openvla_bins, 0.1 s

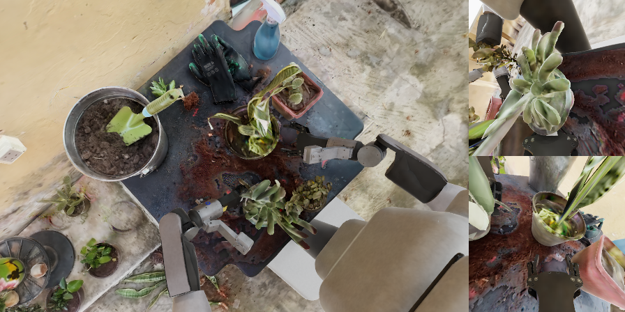R 168 -57 911, -79 -20 58, 6 -96 -26, 70. L 49 109 902, 71 -28 64, -26 75 61, 0. Camera 944, 0 -12 -99

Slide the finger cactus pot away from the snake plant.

128 128 128 128 128 128 255 128 128 128 128 128 128 0
